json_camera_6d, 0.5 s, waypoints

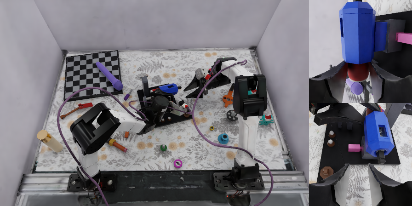R 154 -48 1023, -95 28 13, -21 -90 38, 32. L 25 -41 1025, 33 -56 76, 13 83 55, 39. Camera 963, -2 -51 -86
{"right": {"position": [0.154, -0.048, 1.023], "rotation": [-0.223, -0.334, -0.916, -0.212, -0.901, 0.379], "gripper": 0.032}, "left": {"position": [0.025, -0.041, 1.025], "rotation": [0.936, 0.085, -0.342, 0.126, 0.825, 0.550], "gripper": 0.039}}

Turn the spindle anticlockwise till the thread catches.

{"right": {"position": [0.154, -0.048, 1.022], "rotation": [-0.225, -0.329, -0.917, -0.217, -0.901, 0.376], "gripper": 0.032}, "left": {"position": [0.031, -0.048, 1.022], "rotation": [0.889, -0.069, -0.453, 0.198, 0.949, 0.244], "gripper": 0.025}}
